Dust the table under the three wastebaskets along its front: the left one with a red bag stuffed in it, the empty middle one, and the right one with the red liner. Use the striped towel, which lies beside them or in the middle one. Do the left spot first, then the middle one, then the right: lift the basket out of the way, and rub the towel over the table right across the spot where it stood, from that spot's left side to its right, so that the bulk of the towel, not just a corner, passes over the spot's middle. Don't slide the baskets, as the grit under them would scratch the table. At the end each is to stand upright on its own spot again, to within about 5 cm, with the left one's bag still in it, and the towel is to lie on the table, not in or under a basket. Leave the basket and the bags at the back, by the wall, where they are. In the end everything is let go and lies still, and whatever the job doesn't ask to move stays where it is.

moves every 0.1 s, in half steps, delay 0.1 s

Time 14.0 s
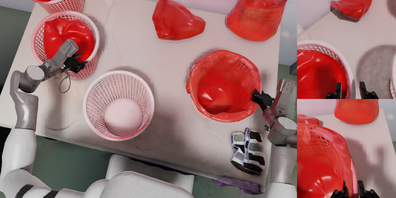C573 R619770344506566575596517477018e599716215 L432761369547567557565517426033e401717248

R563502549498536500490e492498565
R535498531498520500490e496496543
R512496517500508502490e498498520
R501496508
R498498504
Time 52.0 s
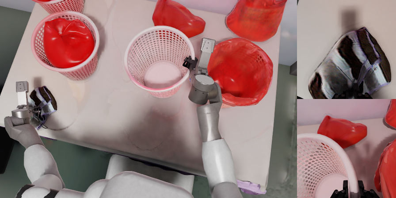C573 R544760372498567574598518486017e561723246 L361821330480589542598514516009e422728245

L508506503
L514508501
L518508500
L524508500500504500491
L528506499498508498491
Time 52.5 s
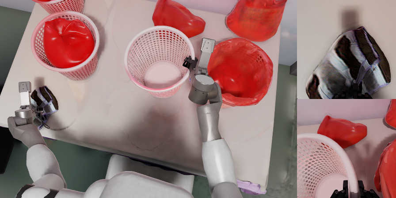C573 R544760372498567574598518486017e561723246 L364822330480589542598514516009e423728245

L530508497498510498491
L528508498500508498491
L530508497500508498491
L530508497498510498491
L530508499498510498491
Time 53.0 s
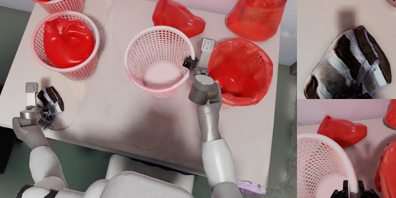C573 R544760372498567574598518486017e561723246 L372824330486589542599512508009e425729243

L518508500
L520510498500506500491
L526510496500508498491
L532510495498510498491
L532510493498510498491
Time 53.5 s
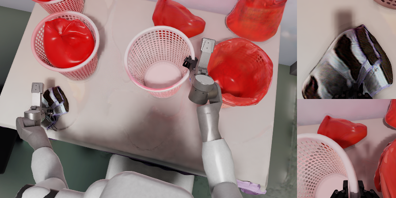C573 R544760372498567574598518486017e561723246 L377825331489590543599511502009e426729241

L535510493498508496491
L537510489498508496491
L537510489498510496491
L537510489498510496491
L537510487498510496491
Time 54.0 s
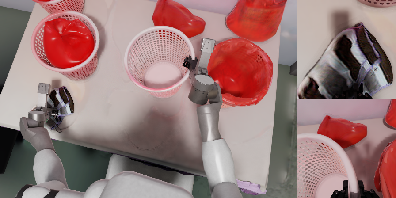C573 R544760372498567574598518486017e561723246 L384826330494590544599509495009e427730239

L539512486498510496491
L539512486496510496491
L541512484496510496491
L543512484496510496491
L543512482496510496491
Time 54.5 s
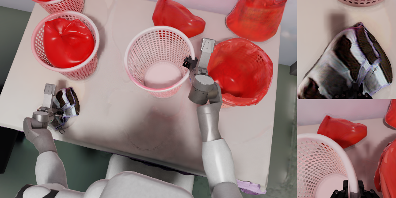C573 R544760372498567574598518486017e561723246 L390826330498590543599508488009e427730237

L543514482496508496491
L543514482495508494491
L545514482495510494491
L544514480495510494491
L544514478495510494491
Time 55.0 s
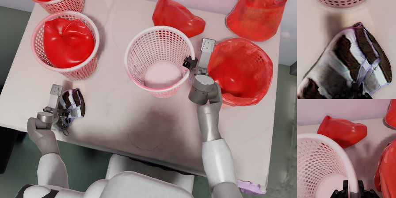C573 R544760372498567574598518486017e561723246 L397826329503590543598506481009e428730234

L544514478496510496491
L542514478496508496491
L534514481496506496491e493498485
L530514481495506494491e489498487
L528514477496508496491
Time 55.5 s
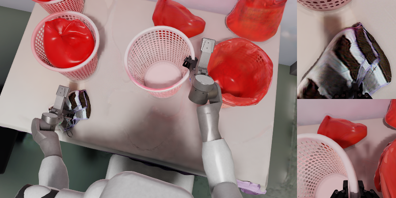C573 R544760372498567574598518486017e561723246 L404826328507590542597505475009e428730232

L530514477496508496491
L530514479496506496491
L530514479496506496491
L530514479496506496491
L528514479494504497491
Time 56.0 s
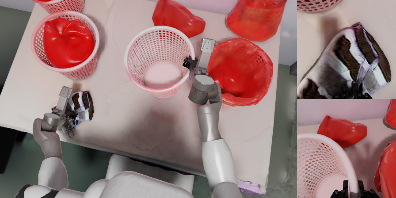C573 R544760372498567574598518486017e561723246 L408826327509590542595504470009e428730231

L526514480494504497491
L524514482496504496491
L524514482496504496491
L524514482496504496491e491498491
L526514480496504496491e491498491
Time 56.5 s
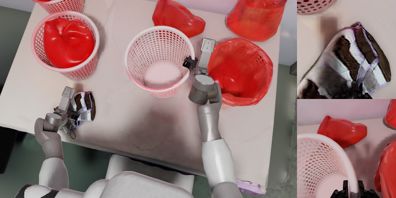C573 R544760372498567574598518486017e561723246 L410826327511590541595503468009e428730230

L522514478496504496491
L520512478496504496491
L520512478494504497491
L520514480494504497491
L518514480496504498491
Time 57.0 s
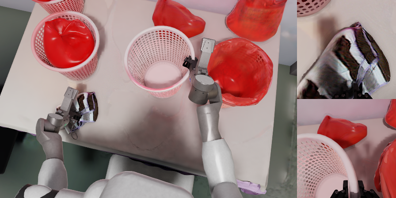C573 R544760372498567574598518486017e561723246 L413826326513590541594502466009e427730229

L520514482
L518514482
L516512480496502496491
L514512481496502496491
L512512481
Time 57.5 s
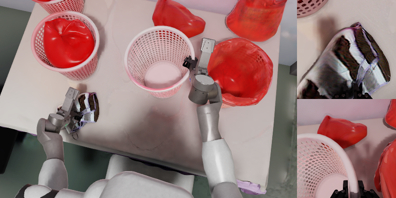C573 R544760372498567574598518486017e561723246 L414826326513590541594502465009e427730229

L500500500500500500491
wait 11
L504502496
L508502497
L520504498500504500491
L530506499500506500491
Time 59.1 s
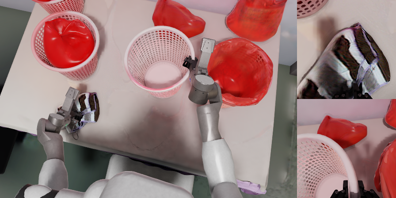C573 R544760372498567574598518486017e561723246 L415826326513590541593503464009e427730229

L538506499498508498491
L540506498498508498491
L540506496498508498491
L540508496498508498491
L540508496498510498491
